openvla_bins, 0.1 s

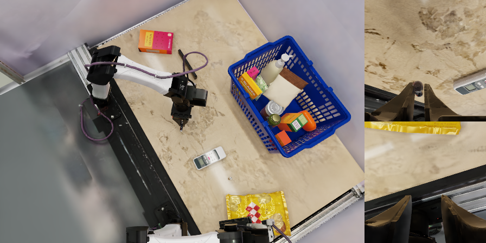R 156 372 957, 25 20 95, 18 95 -25, 33. L -1 3 1140, 7 36 93, 98 15 -13, 9. Camera 1184, -1 -24 -97

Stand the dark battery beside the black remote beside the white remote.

128 128 128 128 128 128 98 133 135 125 138 134 136 0
